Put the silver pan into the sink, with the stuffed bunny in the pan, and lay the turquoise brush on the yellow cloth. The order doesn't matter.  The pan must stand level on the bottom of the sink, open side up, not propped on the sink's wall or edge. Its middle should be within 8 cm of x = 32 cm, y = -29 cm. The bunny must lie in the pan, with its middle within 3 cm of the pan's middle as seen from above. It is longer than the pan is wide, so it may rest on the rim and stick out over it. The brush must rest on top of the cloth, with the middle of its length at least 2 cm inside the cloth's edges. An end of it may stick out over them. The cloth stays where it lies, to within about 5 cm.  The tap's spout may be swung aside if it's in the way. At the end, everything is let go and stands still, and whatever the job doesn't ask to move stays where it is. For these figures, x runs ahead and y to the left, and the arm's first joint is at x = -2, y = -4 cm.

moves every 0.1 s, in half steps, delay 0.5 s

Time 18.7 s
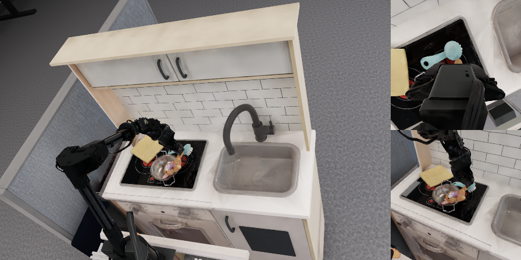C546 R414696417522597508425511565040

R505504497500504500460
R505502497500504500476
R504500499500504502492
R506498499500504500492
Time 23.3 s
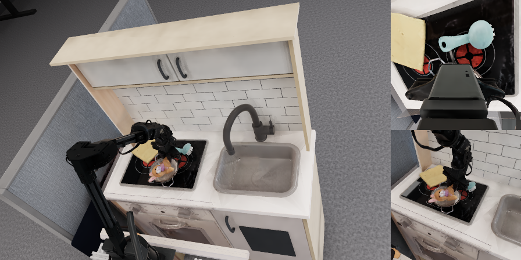C546 R405702416480597511415477548010

R503506505
R503508505
R501504504500500500520
R501502504500500500520
R501502504500500500514
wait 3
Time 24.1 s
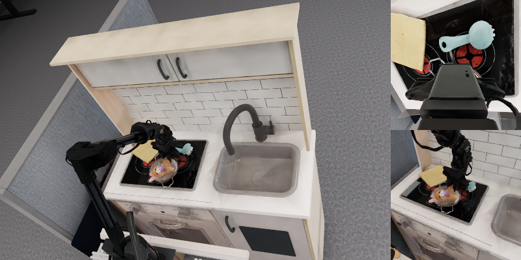C546 R405702416480597512415477548014

hold
R504492501
R504484501
R505470495
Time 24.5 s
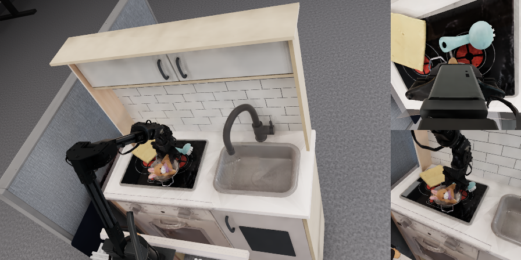C546 R405702416480597512415477548028

R508458491
R509462494500502500505
R508470500502502498505
R504484499
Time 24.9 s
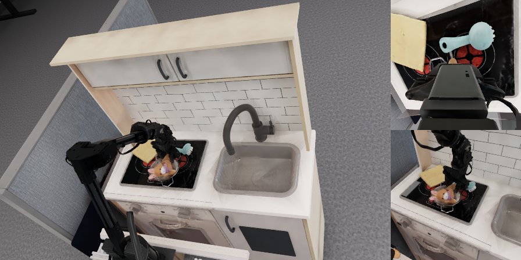C546 R405701417480597511415477548028

R502490498
R502494498
R502494498
R502494498
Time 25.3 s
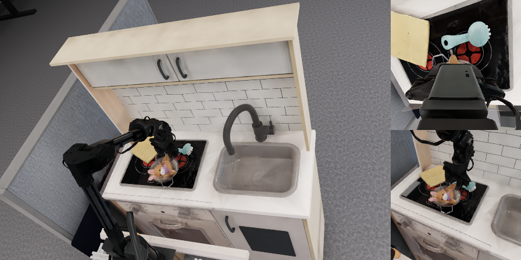C546 R406696416479597511415476548032

R502494498
R502496498
hold
hold
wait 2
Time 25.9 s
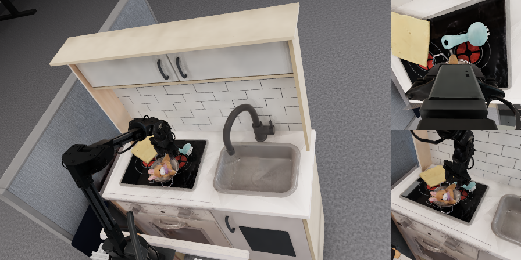C546 R406695416480597511415477548033

R500490498498494498505
R499480496499486496505
R498480487501478494506
R496486477499472494500
R494494446496460491507
R491502419494448489505
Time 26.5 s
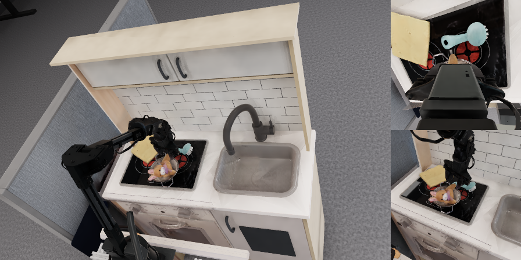C546 R406695415480597510415478547035

R490506415493450493507
R493506423493454495505
R495514444493460495500
R496522460494466497500
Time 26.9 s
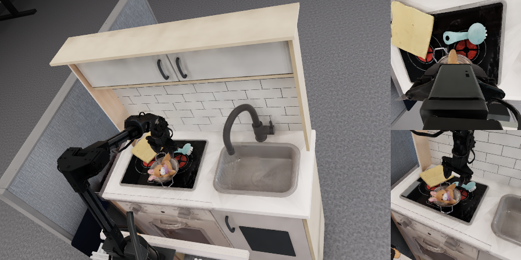C546 R407690411484598507406483528043

R496536477494468497500
R497546485494468497500
R496540491494476499500
R494534491492484500500
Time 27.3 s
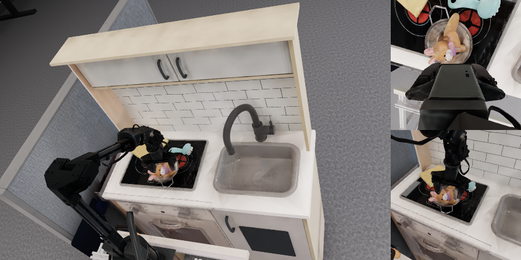C546 R406691397489599499401489496049

R493522495496488499500
R495514495496494499500
R495510495
R495510495
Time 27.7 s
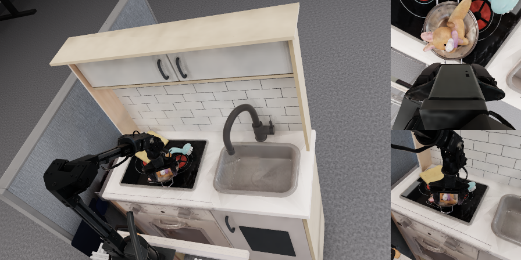C546 R407695395492600496403491478049

R494510497
R495510495
R497508495
R496506497
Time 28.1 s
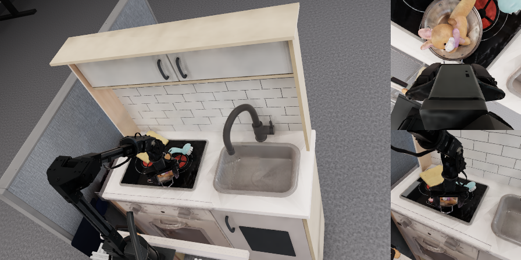C546 R407697395493600495404492474049

hold
hold
hold
hold
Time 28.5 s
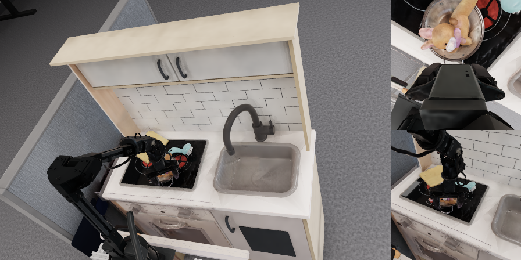C546 R406698394493600494404492474049

R496512501
R490524500
R490530498
R494530499
R496524497
R496518497
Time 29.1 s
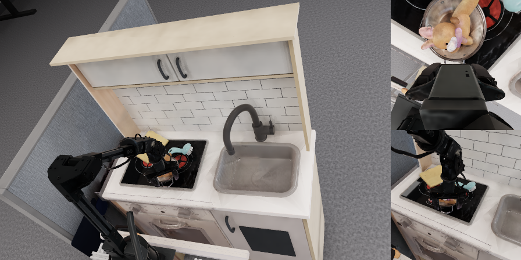C546 R406700395493600494404492473049

R498508502502500502460
R498502502502502502460
R500498502500502502464
R500498500500502502464
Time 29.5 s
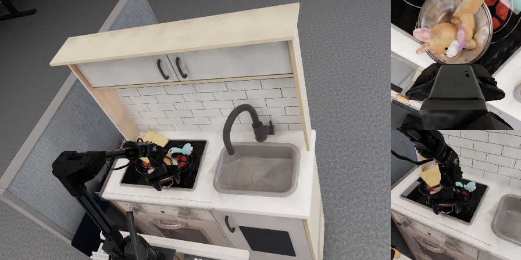C546 R405705394494600493404493472049

R500500500500504500464
hold
hold
hold
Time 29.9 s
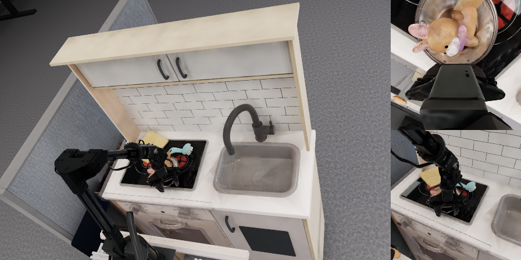C546 R405706394494600493405492471037

hold
R500482500
R500466500
R515450499502494500490
R529442498504488499490
R569456493511474496490
R601474485511462496490
R621488475509460496490
R630492471509454496490
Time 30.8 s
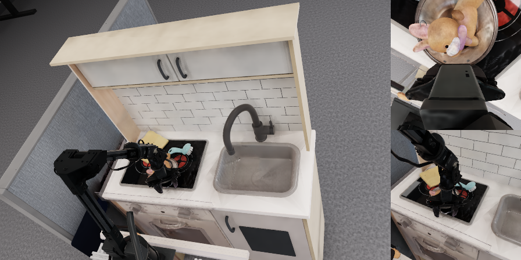C546 R405702392491599489405488470037

R632496463505456495490
R630502458503458496490
R629504456503458496490
R629504454503458494490
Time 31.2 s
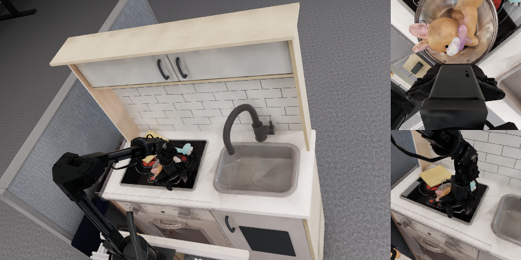C546 R420697390495600495418493444037

R628506462503456496490
R630510472503454496490
R621518505501472496490
R610524534498490498490
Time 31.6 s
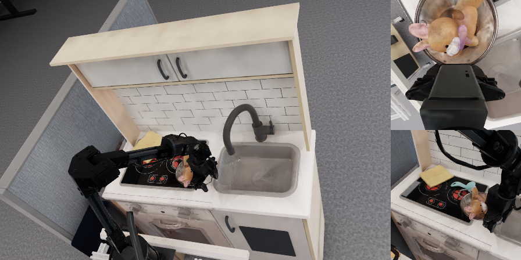C546 R446697384499600499444498417037

R588528562498494498490
R569532575
R546550566
R529566551
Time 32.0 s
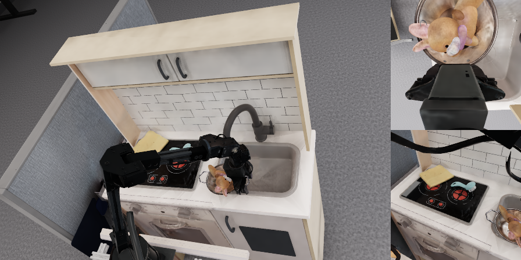C546 R471699380502600502470502405037

R513572527
R505566515
R502548509
R506532509
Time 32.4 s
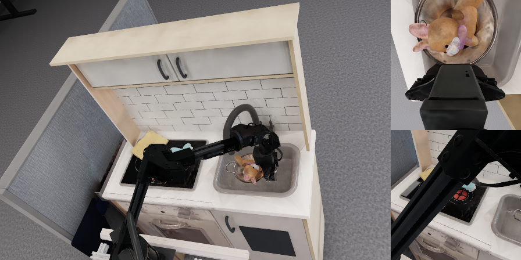C546 R485706393503600502474503403037

R506518509
R505512507
R505502505
R507498505
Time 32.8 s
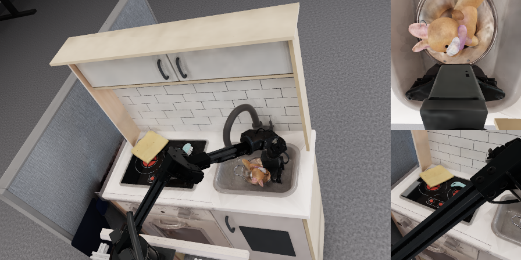C546 R486722395500600499474499403037

R507498505
R505500505
R503498505
R503498505
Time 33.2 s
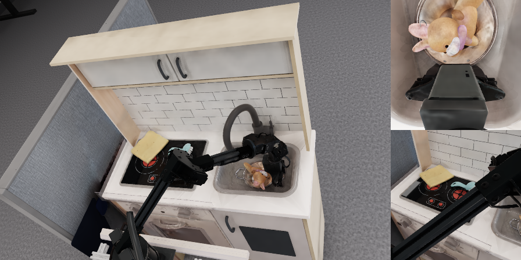C546 R486724396500600499474500403037

R501500504
R501500504
hold
hold
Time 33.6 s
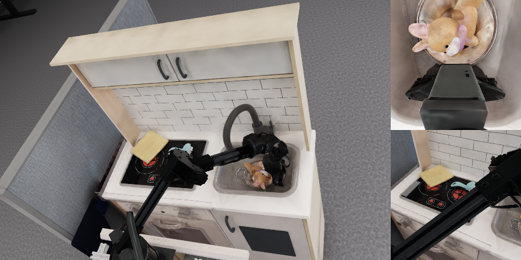C546 R487724396501600500474500403037

hold
hold
R500500498500500500515
R500500498500500500515
R500502500500500502513
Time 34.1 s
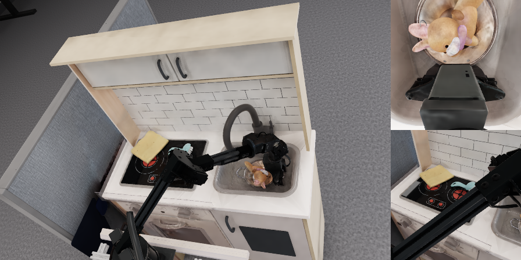C546 R487724397502600500474501403037

hold
hold
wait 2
R498482500
R500466500
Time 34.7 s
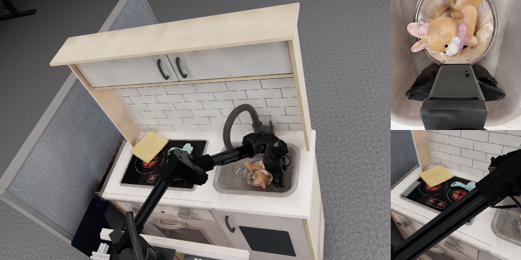C546 R487724397502600501474501403050

R500428500
R500396500
R494384497
R486396489
R453424470
R423452454
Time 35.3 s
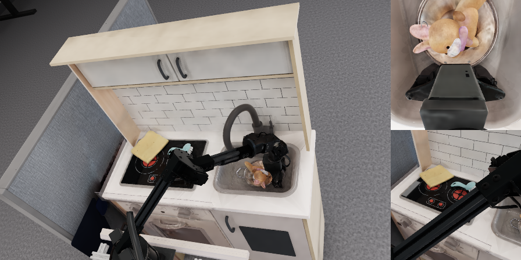C546 R486722396498600498474498403050

R402460450
R389464454
R380468478
R376474500
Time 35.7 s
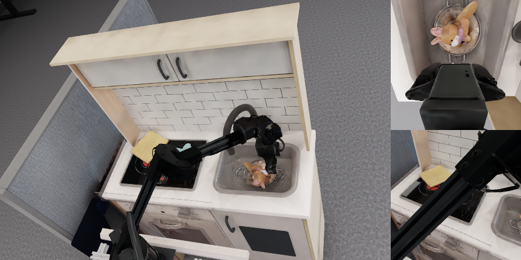C546 R482702394499600500474500403050

R378480529
R381484548
R392488571503496496500
R400490584502494498500
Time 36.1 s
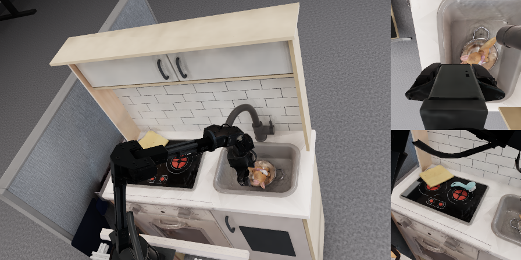C546 R461697386499600499472499404050

R408494594502494498496
R413496601
R419496602502494500495
R420502594498494502500
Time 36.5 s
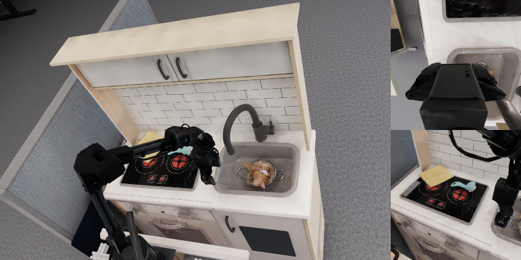C546 R438694394501600498471498404050

R436506577
R447510563
R463522542
R476532528
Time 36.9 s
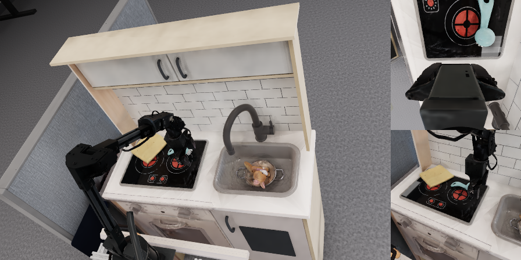C546 R420691416504600502472502404046

R487532512
R495526503
R497512504
R498508500
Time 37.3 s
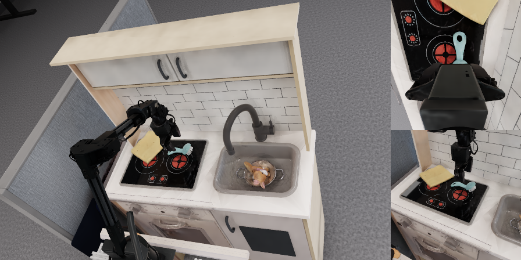C546 R411693427504600501474502403045

R498504500
hold
hold
hold
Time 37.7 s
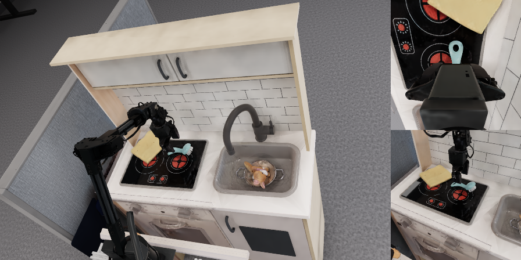C546 R410697428503600500475500403045

hold
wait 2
R500510500
R502520498
R500534498
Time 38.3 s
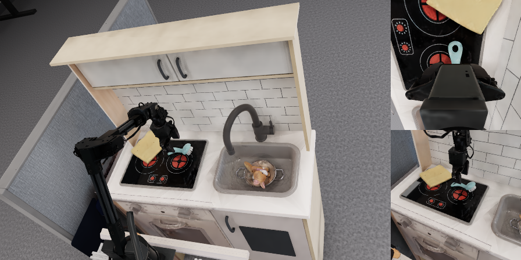C546 R410698429503600501474501403045

R499542494
R499538494
R499532494
R499522496
R499516496
R499508496500498502460
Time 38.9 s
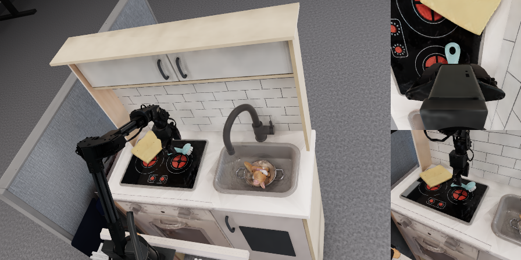C546 R410704429503600501474502404045

R499504496500498502460
R501502496498498500471
R501502496498498500479
R501502496498498500479
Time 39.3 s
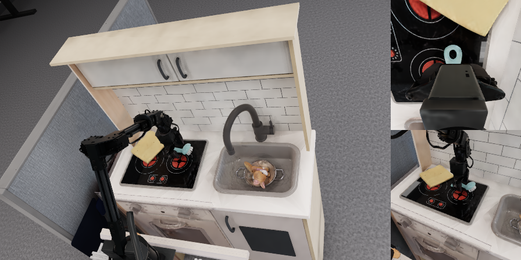C546 R410707429503600501473502404045

R501502496498498500479
hold
hold
hold
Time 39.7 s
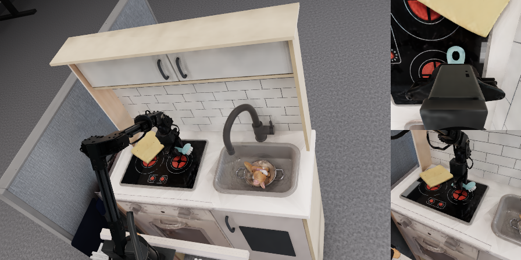C546 R410708429502600501473502404023

hold
R500484498
R500464498
R484448507
R470438517
R438448537506500499490
R410466552508500500490
R401484550
R405490547
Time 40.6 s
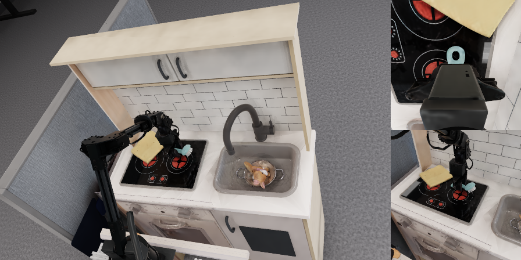C546 R409707427501600496474496404023

R421498538
R435500532
R455510522
R471522515
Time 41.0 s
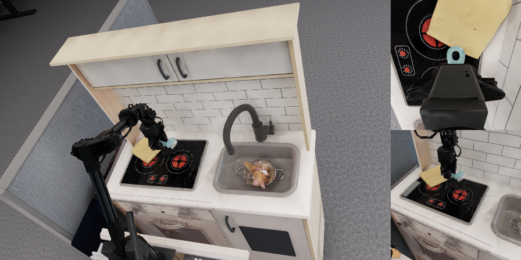C546 R391698436502600501474501403023

R486528509
R495532507
R498522508
R499516506
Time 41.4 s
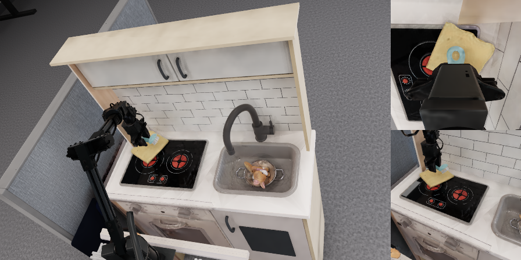C546 R380700440502600499476500403023

R497506506
R497502506
R499502504
hold
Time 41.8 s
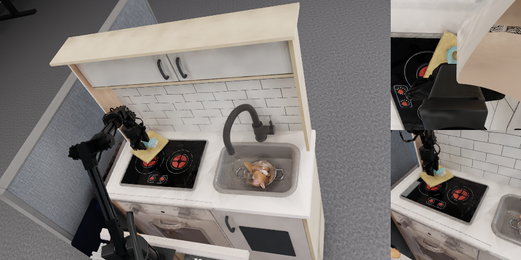C546 R379706441502600499476500403023

R497502504
R497502504
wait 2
R500500500500500500516
R500500500500500500516
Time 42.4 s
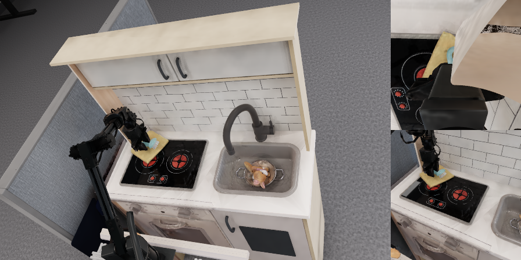C546 R379706441502600500475501403023

R500502500500500500513
hold
hold
hold
hold
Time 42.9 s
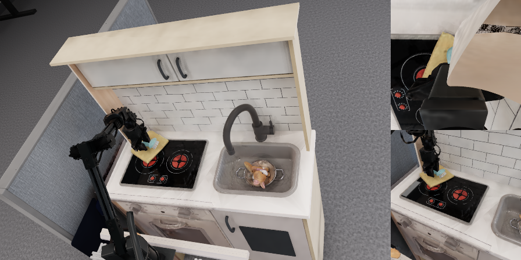C546 R379707442502600500475500403035

R500484500
R500470500
R499438496
R500414490
R499412485
R498422479
R498448479
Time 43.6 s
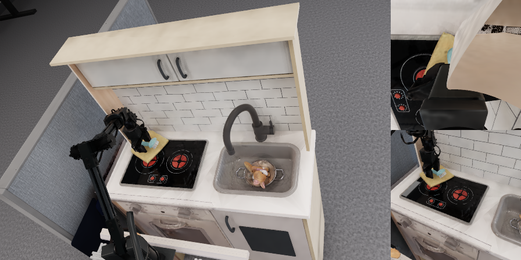C546 R379706441502600498475499403037

R500468482
R500480488
R502486492
R501488494
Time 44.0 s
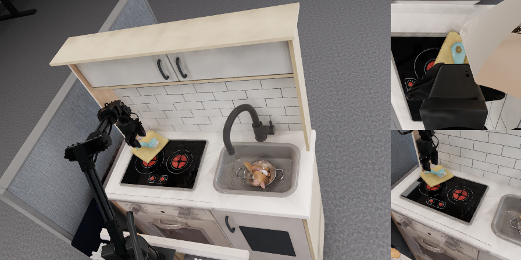C546 R378693439501600500474501403037

R501490494
R501490494
R501490494
R500492498
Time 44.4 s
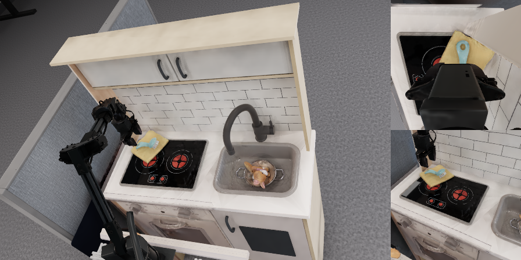C546 R378691437501600500475501403037

R500496500
hold
hold
hold
hold
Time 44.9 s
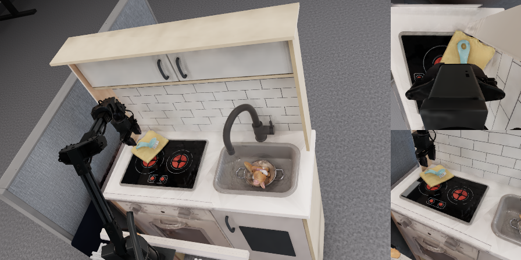C546 R378690437501600500475500403037

hold
hold
hold
hold
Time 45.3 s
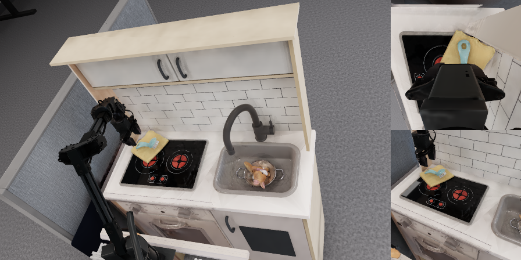C546 R378690437501600500475500403037

hold
hold
hold
hold
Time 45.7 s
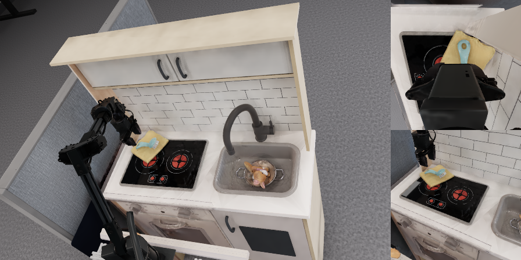C546 R378690437501600500475500403037

done
